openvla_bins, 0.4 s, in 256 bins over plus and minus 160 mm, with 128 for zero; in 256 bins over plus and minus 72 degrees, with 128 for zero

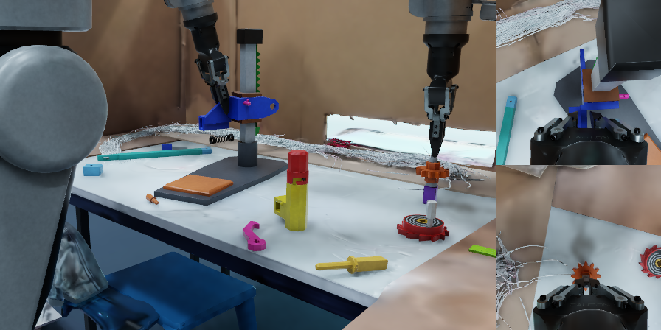R 313 -23 855, 0 97 23, -48 20 -85, 9. L -50 -117 1062, 23 91 33, 43 21 -88, 20. Camera 272, 1 -97 -24

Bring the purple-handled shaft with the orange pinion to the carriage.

127 120 127 128 128 128 0 127 121 126 128 128 128 51
